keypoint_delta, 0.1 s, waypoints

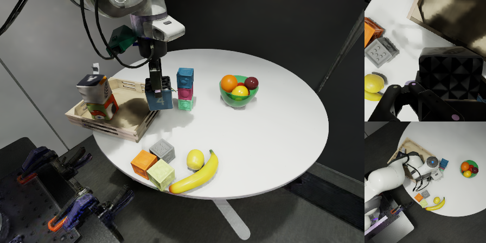R -86 317 486, -2 100 1, -12 -2 99, 79. Camera 478, -2 69 73, 100 3 0

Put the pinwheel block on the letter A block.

R439450511518499544486501452
